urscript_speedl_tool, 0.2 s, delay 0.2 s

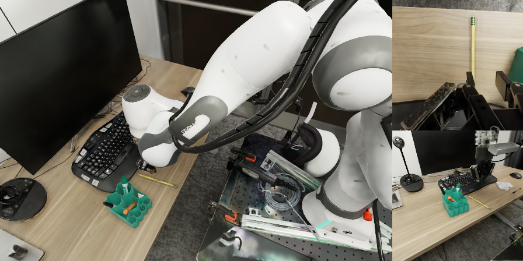R -144 704 424, 0 100 0, -33 0 -94, 34. Camera 831, 0 77 64, 100 0 0

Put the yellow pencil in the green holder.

speedl(in_tool([0.040, -0.003, 0.101, 0.00, 0.00, 0.00]), a=5)
rq_move(156)
